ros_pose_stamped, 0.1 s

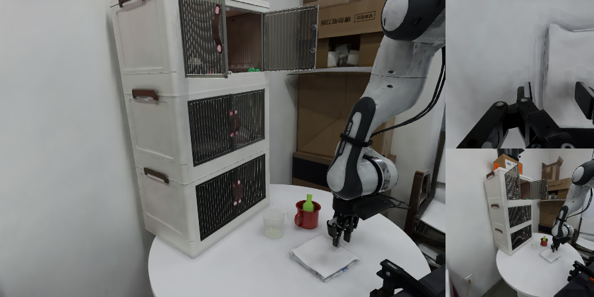R 499 -164 37, 0 1 -100, -6 100 1, 50. Camera 1 491 596, 86 -42 -29, -45 -89 -6
pose: {position: {x: 0.4992, y: -0.1643, z: 0.0368}, orientation: {x: -0.030, y: 1.000, z: 0.005, w: 0.002}}
gripper: {position: 0.0505}

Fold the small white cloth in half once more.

pose: {position: {x: 0.4986, y: -0.1695, z: 0.0270}, orientation: {x: -0.033, y: 0.999, z: 0.000, w: 0.002}}
gripper: {position: 0.0497}
